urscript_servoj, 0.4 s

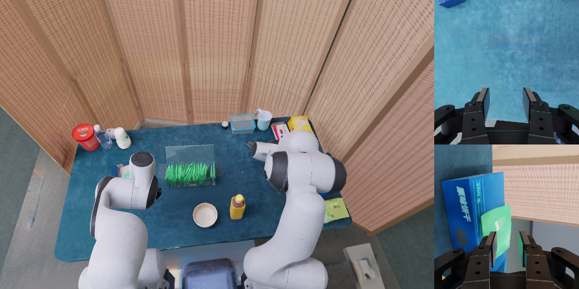R joints -12 28 4 -123 -86 114 12, 522 -515 108, 1 -91 -42, 4 -42 91, 24. L joints 14 -40 -22 -168 -4 129 -51, 298 258 203, -2 18 -98, 10 -98 -18, 36. Camera -126 -22 1228, 57 -2 -82, -2 -100 2
servoj([-0.2050, 0.4932, 0.0716, -2.1488, -1.5034, 1.9951, 0.2035]) # right
rq_move(182) # right
servoj([0.2473, -0.6994, -0.3825, -2.9378, -0.0757, 2.2462, -0.8929]) # left
rq_move(147) # left

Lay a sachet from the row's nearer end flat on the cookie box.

servoj([-0.3771, 0.2468, 0.0895, -2.2036, -1.1478, 2.3218, -0.2697]) # right
rq_move(183) # right
